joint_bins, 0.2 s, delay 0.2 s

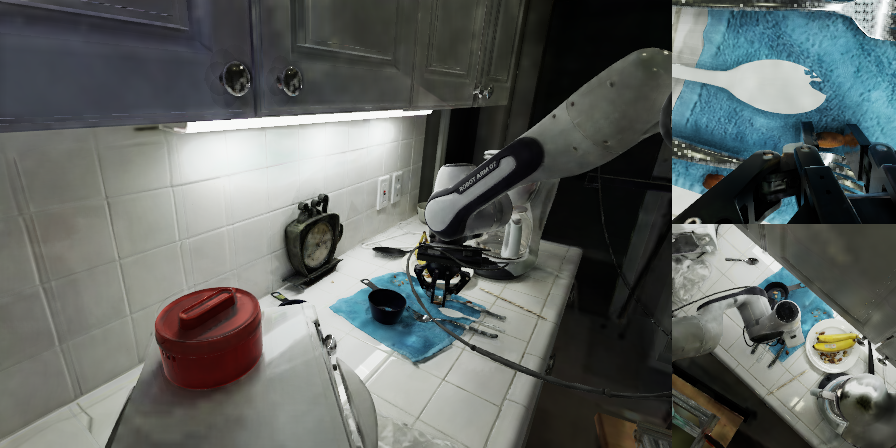R joints -11 20 -22 -117 11 136 43, 509 -310 14, 1 0 -100, 99 16 1, 20. Camera 395 525 506, 41 -85 -34, -90 -44 2

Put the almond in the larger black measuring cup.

133 128 132 135 127 122 134 0
